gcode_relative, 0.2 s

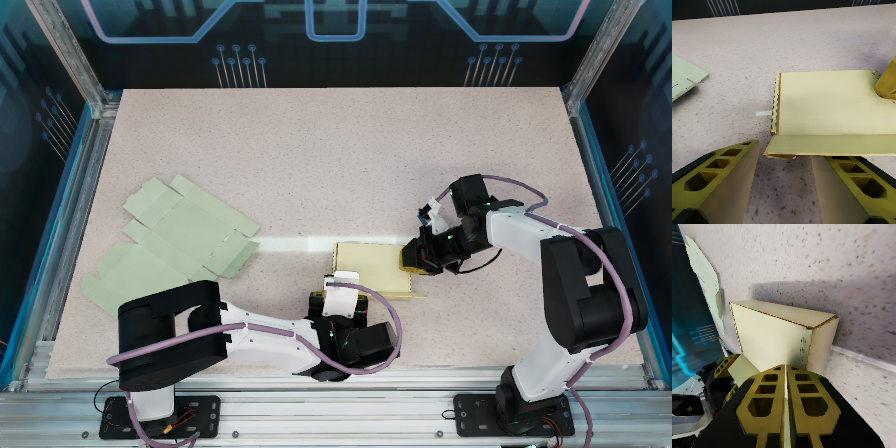R 268 -131 52, 0 70 -71, -2 -71 -70, 0. L 204 -3 50, 83 -4 -55, -7 -100 -4, 50. Camera -163 7 951, 50 -1 -86, -1 -100 0

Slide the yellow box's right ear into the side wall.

T1 G91 G1 X0.0 Y0.0 Z0.0 A0.0 B0.0 C0.0 S0.1
T2 G91 G1 X-0.2 Y1.0 Z-1.2 A0.1 B0.2 C0.2 S50.6
